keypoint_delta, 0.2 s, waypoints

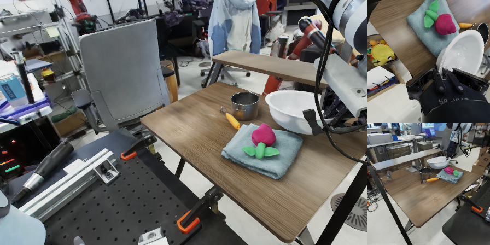R 309 348 428, -23 92 33, -12 -36 92, 11. Camera 419, -8 55 83, 99 14 0

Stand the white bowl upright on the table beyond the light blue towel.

R503511499524493530525499509
